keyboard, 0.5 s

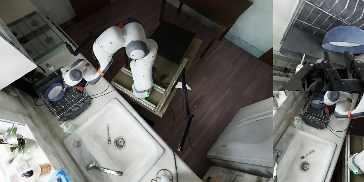R -543 898 443, -60 77 22, -29 5 -96, 33. Camera 1131, 0 92 39, 100 0 0

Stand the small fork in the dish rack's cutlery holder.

> d42 r6 s39 k1 q8 l5
